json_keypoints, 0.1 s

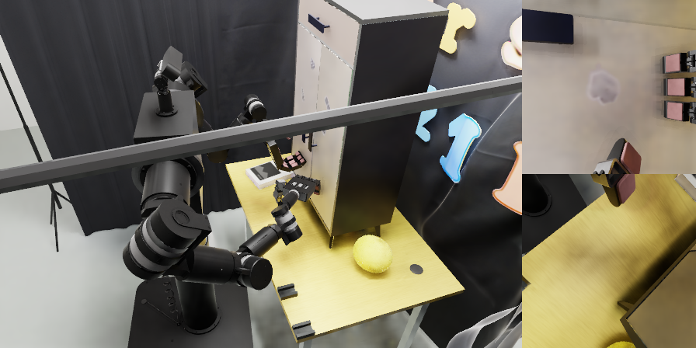R 507 137 265, -40 77 -49, 86 14 -49, 117, tips -36 86 166, 63 209 226, 62 237 201, 53 251 166. L 577 456 374, 38 86 -36, -63 52 58, 79, tips -26 -97 159, -3 -178 184, -7 -198 157, -12 -218 130. Base. Camera 217 -1164 1475, 9 78 -62, 99 -12 0
{"right": {"points": [555.2, 44.1, 323.8, 448.2, 127.6, 298.4, 565.8, 146.4, 231.6], "thumb": [-35.7, 85.9, 165.8], "index": [62.9, 208.5, 225.6], "middle": [61.6, 236.7, 201.2], "ring": [52.8, 251.5, 166.2]}, "left": {"points": [531.9, 353.8, 416.5, 545.9, 482.1, 402.9, 608.0, 430.9, 344.9], "thumb": [-25.8, -96.6, 158.8], "index": [-2.7, -177.5, 184.5], "middle": [-6.7, -197.7, 157.2], "ring": [-12.0, -218.1, 130.3]}, "base": [0.0, 0.0, 0.000]}

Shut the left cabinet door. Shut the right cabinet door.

{"right": {"points": [540.6, 42.0, 325.0, 433.5, 125.4, 299.5, 551.6, 144.1, 232.6], "thumb": [-35.9, 86.0, 165.4], "index": [62.3, 208.5, 225.5], "ring": [55.7, 252.9, 167.0]}, "left": {"points": [519.2, 352.2, 415.3, 531.7, 480.4, 400.0, 591.6, 429.7, 340.5], "thumb": [-25.7, -96.6, 158.9], "index": [-2.6, -177.7, 184.6], "middle": [-6.7, -197.8, 157.3], "ring": [-12.7, -218.2, 130.5]}, "base": [0.0, 0.0, -0.001]}
